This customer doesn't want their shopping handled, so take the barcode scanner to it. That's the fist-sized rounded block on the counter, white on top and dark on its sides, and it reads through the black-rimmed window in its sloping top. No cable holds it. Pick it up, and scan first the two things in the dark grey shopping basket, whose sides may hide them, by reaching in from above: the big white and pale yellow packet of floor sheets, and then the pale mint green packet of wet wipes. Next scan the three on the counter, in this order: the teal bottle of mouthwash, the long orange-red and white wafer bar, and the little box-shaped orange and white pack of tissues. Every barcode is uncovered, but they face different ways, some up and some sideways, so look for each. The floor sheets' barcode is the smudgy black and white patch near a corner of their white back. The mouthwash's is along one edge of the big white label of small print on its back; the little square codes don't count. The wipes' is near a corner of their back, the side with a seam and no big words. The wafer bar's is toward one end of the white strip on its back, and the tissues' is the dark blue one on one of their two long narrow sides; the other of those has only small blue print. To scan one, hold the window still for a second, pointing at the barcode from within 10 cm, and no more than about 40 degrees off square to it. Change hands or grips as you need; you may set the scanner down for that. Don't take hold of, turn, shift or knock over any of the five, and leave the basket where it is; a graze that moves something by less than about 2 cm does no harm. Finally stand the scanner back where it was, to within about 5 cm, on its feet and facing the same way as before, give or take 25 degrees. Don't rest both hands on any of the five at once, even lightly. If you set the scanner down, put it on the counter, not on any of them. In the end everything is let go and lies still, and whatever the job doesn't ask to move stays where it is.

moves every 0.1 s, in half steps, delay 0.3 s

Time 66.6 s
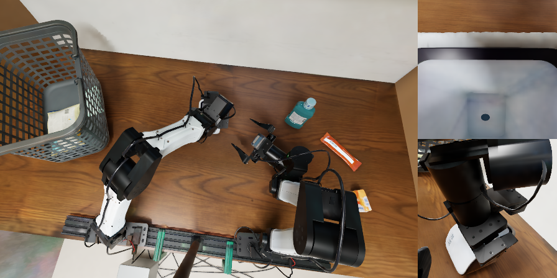C569 R527659317425503566559458569096 L501690349503580560600502493095

L515448478505500493500
L512444478505498493500
L507442472503496494500
L505440470505496493500
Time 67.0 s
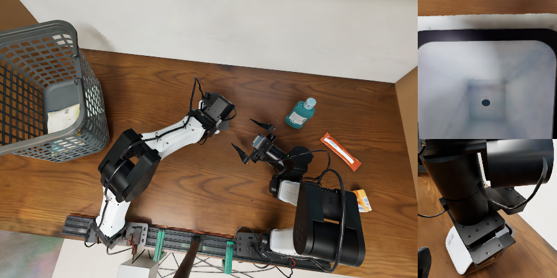C569 R527659317425503566559458569096 L502688346502581559600503492095

L505438468506496495500
L505436468506496495500
L505444473506496495500
L505452479504494496500
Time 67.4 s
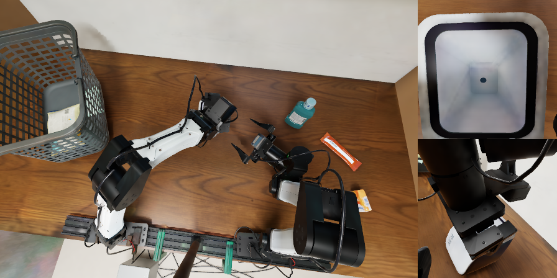C569 R527659317425503566559458569096 L502681341503581559600503491095

L503466486503494494500
L506472495503494494500
L506476500505496493500
L507478502506496495500
